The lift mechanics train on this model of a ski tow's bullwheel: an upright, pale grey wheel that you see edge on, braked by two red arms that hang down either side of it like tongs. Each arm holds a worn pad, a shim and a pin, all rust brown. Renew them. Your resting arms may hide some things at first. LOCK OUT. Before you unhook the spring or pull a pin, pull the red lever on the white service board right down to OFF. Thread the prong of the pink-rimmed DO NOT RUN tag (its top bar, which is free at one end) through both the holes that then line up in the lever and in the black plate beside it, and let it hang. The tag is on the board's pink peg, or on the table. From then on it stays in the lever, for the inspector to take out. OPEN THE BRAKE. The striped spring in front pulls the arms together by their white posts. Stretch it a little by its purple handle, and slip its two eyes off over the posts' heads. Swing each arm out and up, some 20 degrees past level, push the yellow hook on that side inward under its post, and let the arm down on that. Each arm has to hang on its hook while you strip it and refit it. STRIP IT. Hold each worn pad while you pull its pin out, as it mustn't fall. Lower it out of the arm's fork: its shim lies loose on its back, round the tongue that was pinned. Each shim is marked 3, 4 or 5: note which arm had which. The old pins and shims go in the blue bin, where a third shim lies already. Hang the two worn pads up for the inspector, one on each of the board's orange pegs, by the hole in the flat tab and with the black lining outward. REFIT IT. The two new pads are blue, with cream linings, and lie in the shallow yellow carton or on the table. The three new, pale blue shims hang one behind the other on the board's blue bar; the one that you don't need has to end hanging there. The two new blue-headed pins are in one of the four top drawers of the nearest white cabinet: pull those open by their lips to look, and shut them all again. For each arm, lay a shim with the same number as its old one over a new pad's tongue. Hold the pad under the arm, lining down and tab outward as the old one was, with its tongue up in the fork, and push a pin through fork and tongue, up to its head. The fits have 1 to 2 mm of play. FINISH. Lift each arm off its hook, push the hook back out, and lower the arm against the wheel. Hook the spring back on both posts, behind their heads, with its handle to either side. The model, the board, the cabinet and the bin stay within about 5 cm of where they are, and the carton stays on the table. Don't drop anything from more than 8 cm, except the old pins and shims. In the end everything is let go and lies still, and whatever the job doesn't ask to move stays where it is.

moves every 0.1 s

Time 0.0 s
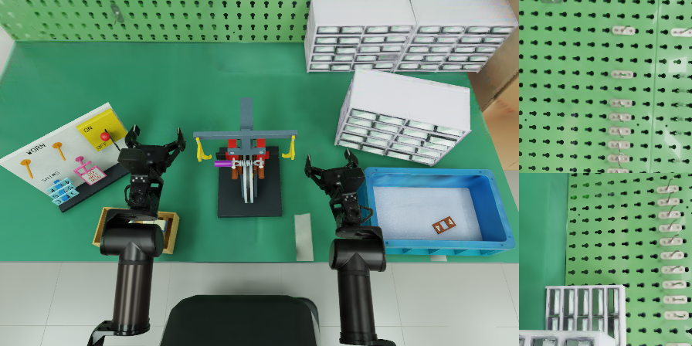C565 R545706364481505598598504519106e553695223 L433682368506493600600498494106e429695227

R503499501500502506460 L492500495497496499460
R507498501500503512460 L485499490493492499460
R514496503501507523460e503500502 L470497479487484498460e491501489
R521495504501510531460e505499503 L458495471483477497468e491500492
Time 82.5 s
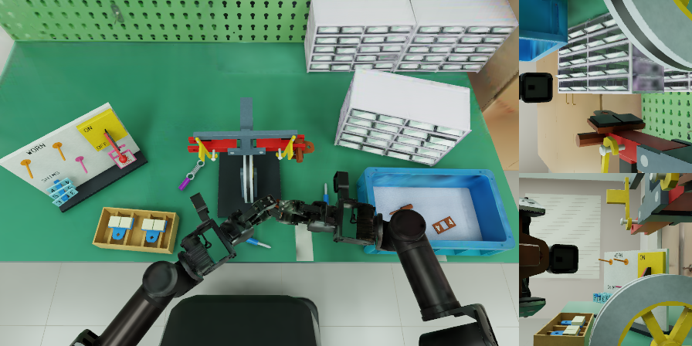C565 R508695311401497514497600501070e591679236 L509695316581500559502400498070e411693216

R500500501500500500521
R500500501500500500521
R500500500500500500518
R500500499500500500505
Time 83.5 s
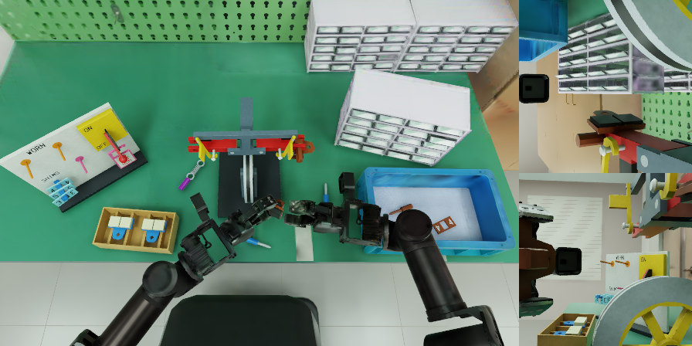C565 R513695311401498514498600504089e594677234 L509695316581500559502400498070e411693216

R538504502520510490500
R527501503526512488500
R513502504529514486500
R506501504531514486500 L490497497500501504490
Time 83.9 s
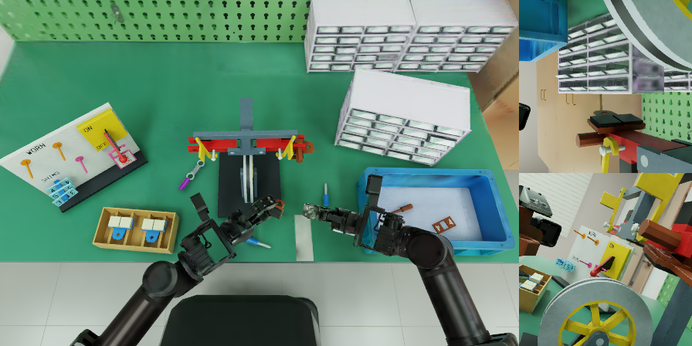C565 R523696314405506532518591536089e600677222 L509695316581500559502400498070e411693216

R506501503531513486500 L480493495499502508490
R506501503530513487500 L459485493499502516490
R504500503530513487500 L445480490499503521490
R504500505530511486500 L438477491500503523490
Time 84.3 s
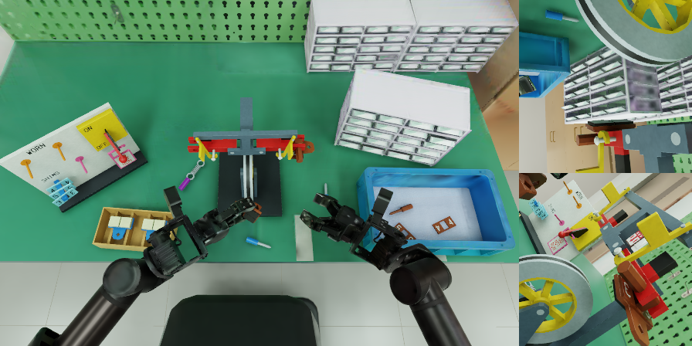C565 R526696318417505555549553569089e598680207 L491690312580523555527404501070e394683215

R505499508530510485500 L437478491500503524490
R505499510530509484500 L437480491501502524490
R505500511530508484500 L436482493501501524490
R506499514530506483500 L436485493500500523490
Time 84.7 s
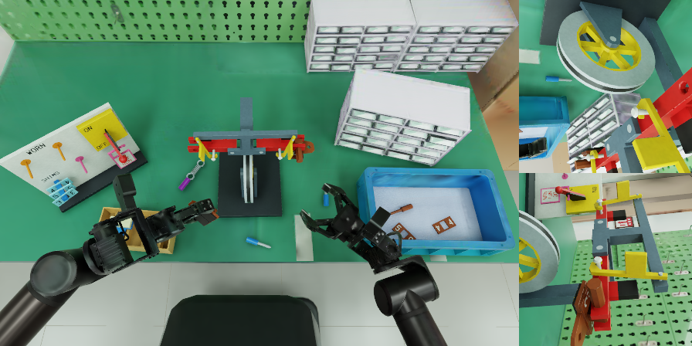C565 R529694322425496566565503576089e591684204 L465683308569550552558418501070e374663214

R506498517530505481500 L434486495500498524490e472450488
R507495519530505480500e482511521 L434490497500497524490e484467484
R508494520529505480500e484509525 L434491499501496522490
R510492523529505480500 L432494502502493522490
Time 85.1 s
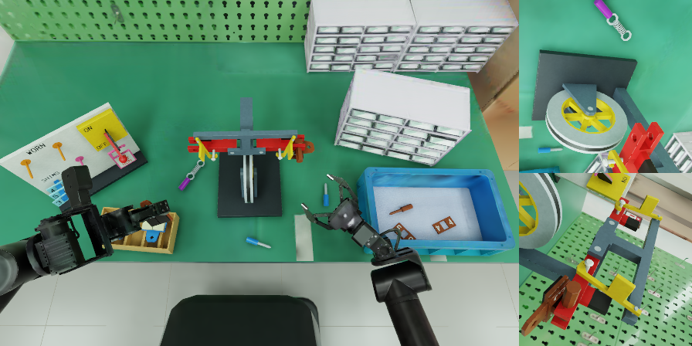C565 R530693328426490566564457564089e586688211 L441680306550568554580440503070e367650209

R511491524529504479500 L432496504503491521490
R510490525529503478500 L433500507504489520490
R511489525528503478500 L433504509504487519490
R511488525526502479500 L435509511506485517490
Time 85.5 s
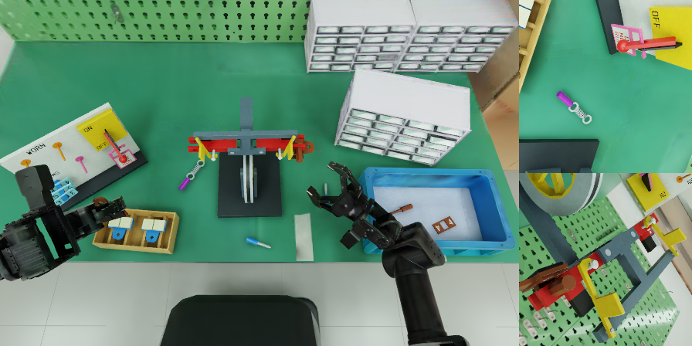C565 R533691336424487564544417534089e584687225 L413680308518576562593467514070e368651203

R510488523524502480500 L437513514507483516490
R510488520520502484500 L440517514508482515490
R509489517516502486500 L441519516509482514490
R506492512511501490500 L444522515509482513490
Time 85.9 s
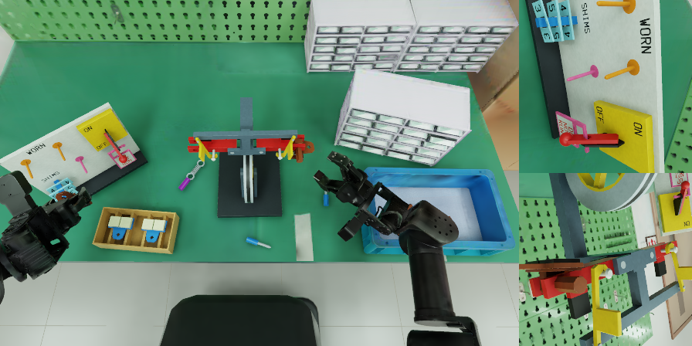C565 R536688343422488561519402505089e586682236 L383687316477565572592489539070e372658198

R504492507507500495500 L444523515509482514490
R503496503503500498500 L449521516508484512490
R502499502 L453520517507486510490
L464514520504491506490e507514518
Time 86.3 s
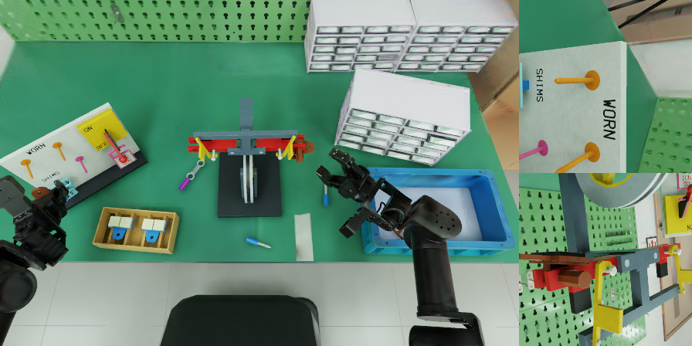C565 R537686345422488561516401500089e587681237 L361695323451551571582499557070e375664199

L474511522502495503490e504510521
L483502519502497501490
L490501513
L495499507
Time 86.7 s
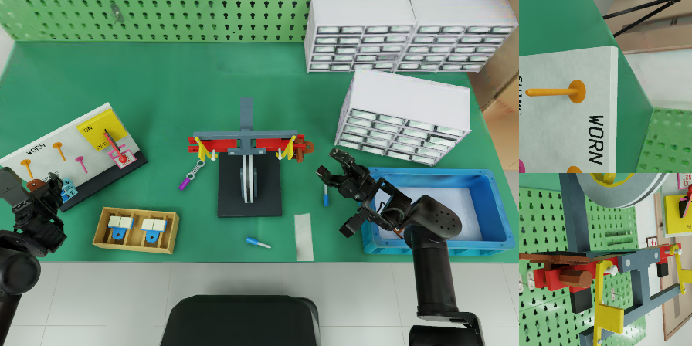C565 R537686345422488561516401500089e587681237 L355697328448549570580500560070e376666205

L498498503
L500498501
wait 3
L498499503
L496500506
